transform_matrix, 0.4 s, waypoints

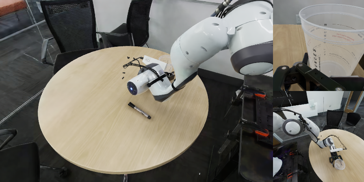R 592 -213 35, -21 -94 -28, -98 21 2, 88. Camera 409 586 658, 31 -64 -71, -90 -43 -1
matrix: -0.040 -0.977 -0.210 0.592 -0.275 0.213 -0.937 -0.213 0.961 0.020 -0.277 0.035; gripper: 0.088

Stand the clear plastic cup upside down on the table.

matrix: -0.058 -0.981 -0.188 0.596 -0.285 0.196 -0.938 -0.215 0.957 -0.001 -0.291 0.033; gripper: 0.089
